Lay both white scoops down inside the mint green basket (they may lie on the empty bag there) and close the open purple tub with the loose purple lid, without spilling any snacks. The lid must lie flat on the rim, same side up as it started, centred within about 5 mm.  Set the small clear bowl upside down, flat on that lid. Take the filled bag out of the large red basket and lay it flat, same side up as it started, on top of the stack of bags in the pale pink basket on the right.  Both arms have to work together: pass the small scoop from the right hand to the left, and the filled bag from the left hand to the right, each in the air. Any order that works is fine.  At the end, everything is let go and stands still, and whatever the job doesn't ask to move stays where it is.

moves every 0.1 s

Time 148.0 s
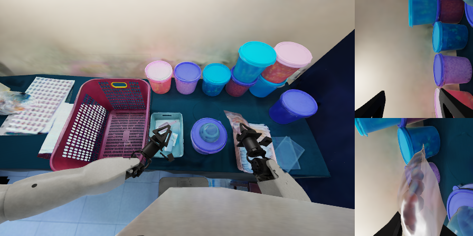C564 R583643313497535594483592465023e617618159 L493630305564501577500600499060e368584226 E500563

R554541477499504495500e485485468
R556540478500503494500e479490471
R555541476501504495500
R551543475501503495500
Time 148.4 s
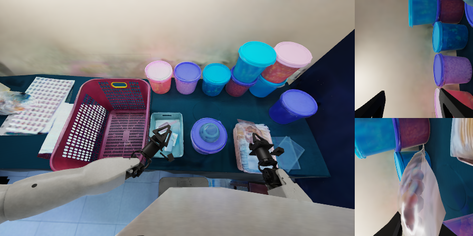C564 R605658306504532595489594468023e612614150 L493630305564501577500600499060e368584226 E500563

R553542477500502494500e484498488
R553539481501502494500e479505494
R548538482502504496500
R526539487
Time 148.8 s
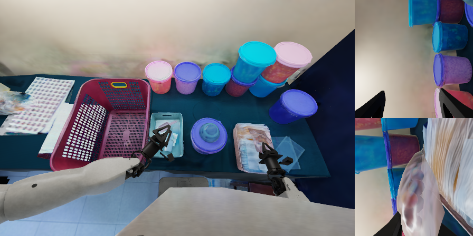C564 R625675297509531595495595470023e608614147 L493630305564501577500600499060e368584226 E500563

R517534493500501498500e486512508
R507520501e484513509
R502513503
R499510501
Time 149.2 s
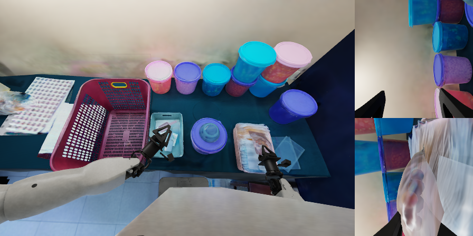C564 R628682297510528595497596472023e604617150 L493630305564501577500600499060e368584226 E500563

R499509499
R499507499
R499505499e494502501
R499505499e494502501
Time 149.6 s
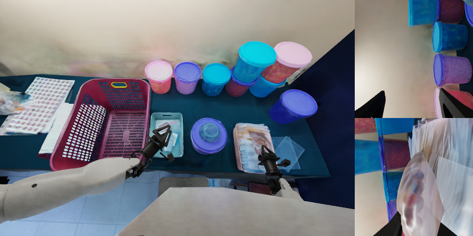C564 R629683298509527596498596473023e604618150 L493630305564501577500600499060e368584226 E500563

R499505498
R499505498
R499505498
R499505498
R499504498
R499504498
R499503499
R499503499
R499502499
R499502499
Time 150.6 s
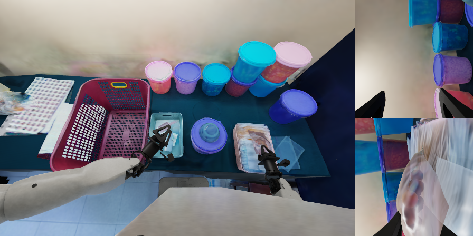C564 R629683298509528596498596472023e603619151 L493630305564501577500600499060e368584226 E500563

hold
hold
R500502501493500501518
R500502504487500502518
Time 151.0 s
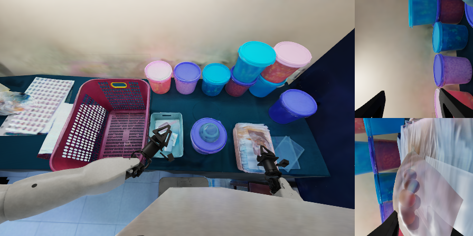C564 R628688297509538592496592462035e604619151 L493630305564501577500600499060e368584226 E500563

R501493505488499502526
R503484506491499501516
R503482501492500500523e501497497
R503480497492500500516e495497495
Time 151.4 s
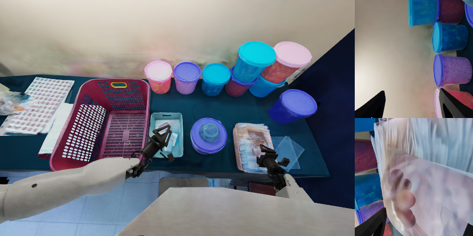C564 R628689295508558581495581442065e607617150 L493630305564501577500600499060e368584226 E500563

R500482489495501501509
R495486481498500501500
R497487473
R499486469503500500500e474485473
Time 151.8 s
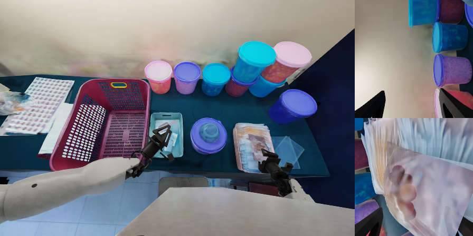C564 R627687285507565576495576435070e603613144 L493630305564501577500600499060e368584226 E500563

R499479469504500500500e466486472
R496472471505501501500
R495461476505501501500
R499455478504500500500e466482476
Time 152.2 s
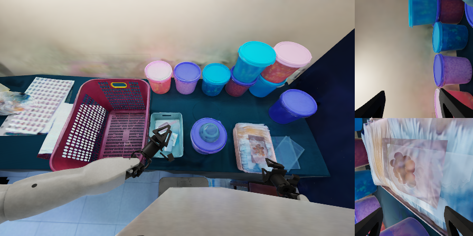C564 R625681271506566575494575435070e592606133 L493630305564501577500600499060e368584226 E500563

R503448487505500499500e458490483
R499447492506501500500e455495487
R493447493506501501500
R498450492505501500500
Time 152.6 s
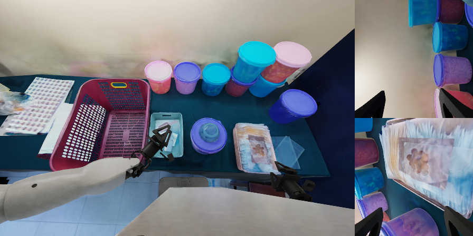C564 R625665265506565575493576435070e579603128 L493630305564501577500600499060e368584226 E500563

R502465498504500499500e473499498
R501479505505500499500e484503503
R497488509505500500500
R502487508505500500500
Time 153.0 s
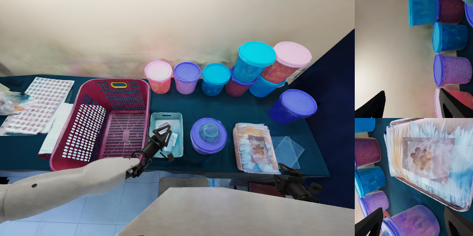C564 R624661263507566575493575435070e572603128 L493630305564501577500600499060e368584226 E500563

R503486508505500499500
R503486508505500499500
R501491506504500500500
R501493504
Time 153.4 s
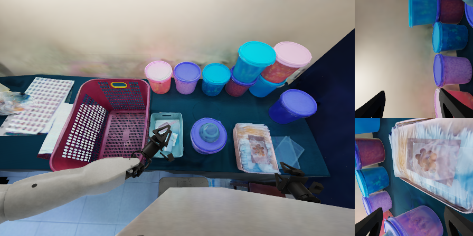C564 R625659265507563577493578437070e573603128 L493630305564501577500600499060e368584226 E500563

R501495502
R500497501
R499498501
hold
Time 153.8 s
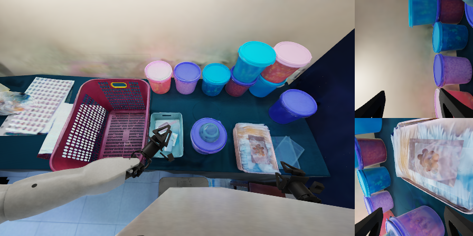C564 R625659265507562578493578438070e573604128 L493630305564501577500600499060e367584226 E500563

hold
L500487501500500500531
L500476500500500500531
L499468501501500499517
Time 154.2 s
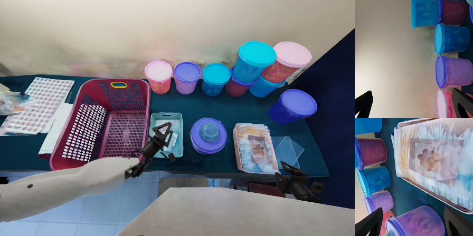C564 R625659265507562578493578438070e573604128 L494625305565500576501600499089e367582226 E500563

L497469502
L497483501
L498493500
hold
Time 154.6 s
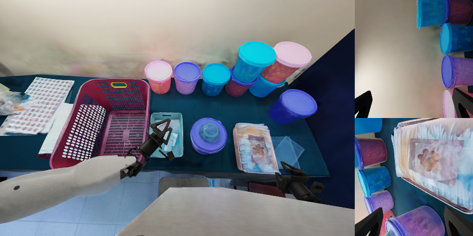C564 R625659265507562578493578438070e573604128 L494618305565499576501600500089e365579225 E500563

hold
hold
hold
hold
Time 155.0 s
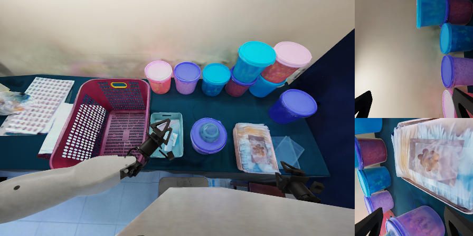C564 R625659265507562578493578438070e573604128 L494618305565499576501600500089e365579225 E500563

hold
hold
hold
hold
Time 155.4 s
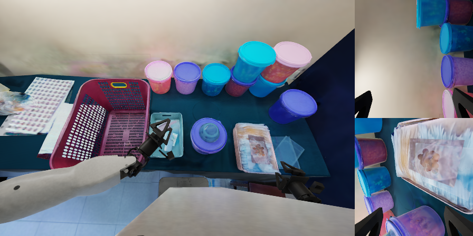C564 R625659265507562578493578438070e573604128 L494618305565499576501600500089e365579225 E500563

hold
hold
hold
hold
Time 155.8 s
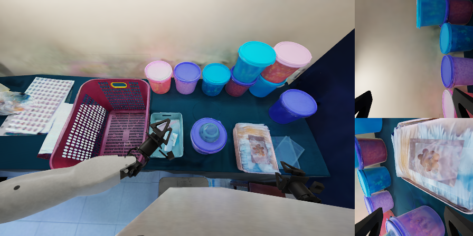C564 R625659265507562578493578438070e573604128 L494618305565499576501600500089e365579225 E500563

done
